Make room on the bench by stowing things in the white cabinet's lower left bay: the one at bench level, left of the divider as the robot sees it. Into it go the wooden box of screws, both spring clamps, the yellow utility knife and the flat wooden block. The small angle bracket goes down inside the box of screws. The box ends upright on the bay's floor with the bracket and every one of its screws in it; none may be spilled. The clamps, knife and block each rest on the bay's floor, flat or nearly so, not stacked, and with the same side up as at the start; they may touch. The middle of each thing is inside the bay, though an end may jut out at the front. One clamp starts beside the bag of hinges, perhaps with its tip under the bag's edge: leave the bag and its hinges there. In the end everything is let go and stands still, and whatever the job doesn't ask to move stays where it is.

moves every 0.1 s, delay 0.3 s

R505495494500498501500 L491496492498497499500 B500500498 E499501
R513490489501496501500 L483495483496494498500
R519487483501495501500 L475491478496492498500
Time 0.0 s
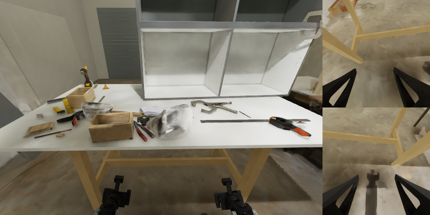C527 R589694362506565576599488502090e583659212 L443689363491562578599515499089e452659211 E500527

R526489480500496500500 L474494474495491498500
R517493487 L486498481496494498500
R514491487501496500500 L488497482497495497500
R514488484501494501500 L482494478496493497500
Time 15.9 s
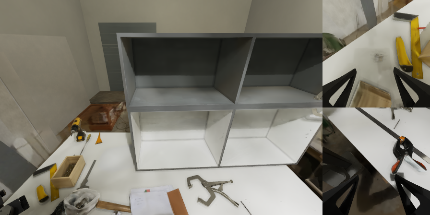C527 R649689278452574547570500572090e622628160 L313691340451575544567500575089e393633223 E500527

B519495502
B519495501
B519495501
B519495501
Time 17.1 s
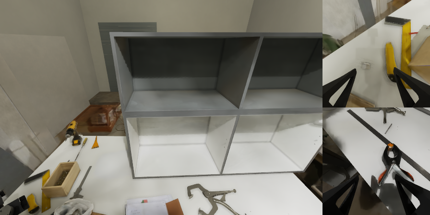C527 R649691281452574547570500571090e621630164 L313693344451575544567500574089e393635227 E500527

B519495501
B519495501
B519495501
B519495502
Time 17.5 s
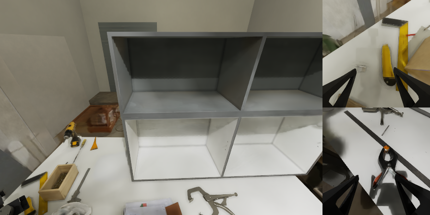C527 R648691277452574547570500572090e621629159 L312693338451575544567500575089e392635221 E500527

B520495502
B520495501
B520495501
B519495501
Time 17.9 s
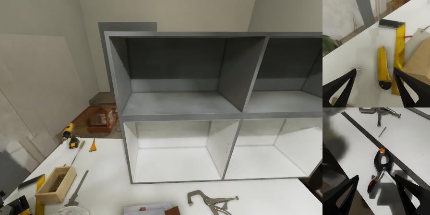C527 R650688279452574546569500572090e624627161 L314690338450575543566500575089e394633221 E500527

B519495501
B519496501
B519496502
B519495502
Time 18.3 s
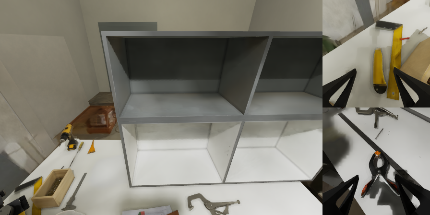C527 R648687279452574546569500572090e622626161 L312689339450575544566500575089e392631222 E500527

B515496501
B510497501
B505498500
hold
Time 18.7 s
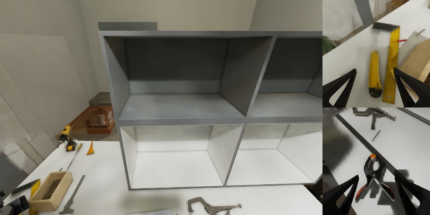C527 R651690281452574546569500572090e625629163 L314692339450575543566500575089e395634223 E500527

hold
hold
E499677
E499676
